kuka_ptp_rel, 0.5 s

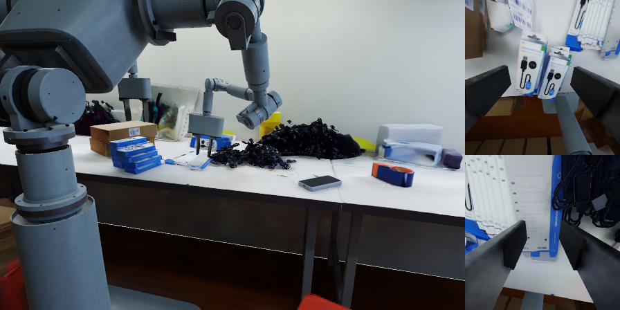R joints -5 90 -146 74 -145 91 51, 504 -83 55, 2 12 -99, 4 -99 -12, 47. L joints -13 83 -37 -101 -57 123 -67, 433 201 211, 1 0 -100, -10 -100 0, 87. Camera -647 -542 382, 93 26 -26, 27 -96 0

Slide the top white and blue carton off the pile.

R: PTP_REL {A1 -1.50, A2 -0.93, A3 0.05, A4 -0.59, A5 -0.60, A6 -2.10, A7 -0.51}
R: GRIP(5.9)
